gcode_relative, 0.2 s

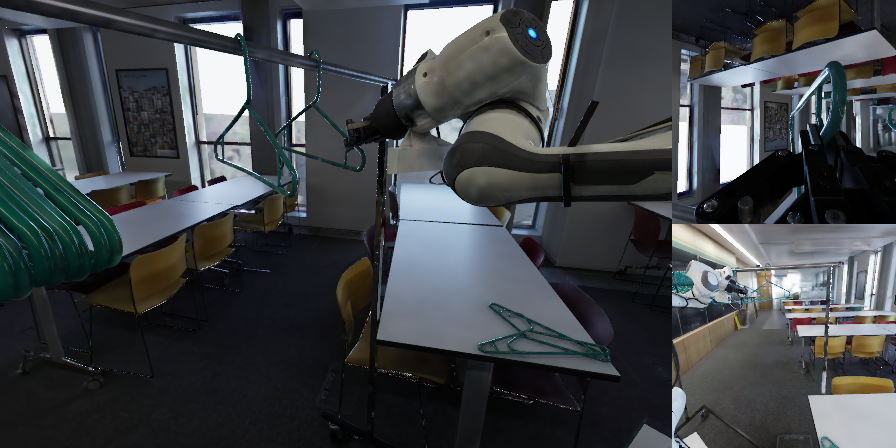R 585 316 702, 92 0 -39, 0 100 0, 9. Camera 52 707 749, 79 -53 -30, -55 -83 1

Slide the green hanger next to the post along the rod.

G91 G1 X-13.4 Y26.5 Z-3.2 A-0.2 B0.0 C0.7 S0.0
